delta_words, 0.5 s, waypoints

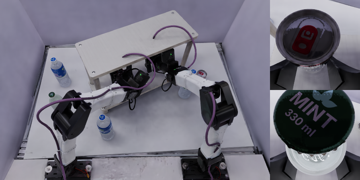R 90 798 674, -42 43 80, 89 0 46, 61. L -85 791 575, -49 28 83, 87 5 49, 53. Camera 942, 0 85 53, 100 0 0

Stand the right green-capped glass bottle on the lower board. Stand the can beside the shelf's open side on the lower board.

R left 20 down 3 away 41 tipnear 1 close 41 L left 13 down 5 away 52 cw 2 tipright 3 close 40
